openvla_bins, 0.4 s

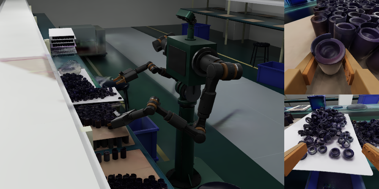R -186 -94 2344, -87 45 -18, -34 -30 89, 72. L -172 162 1802, -77 29 57, 49 -29 82, 26. Camera 802, 0 -94 -34

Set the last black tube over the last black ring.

128 128 128 128 128 128 255 128 105 119 128 128 127 0
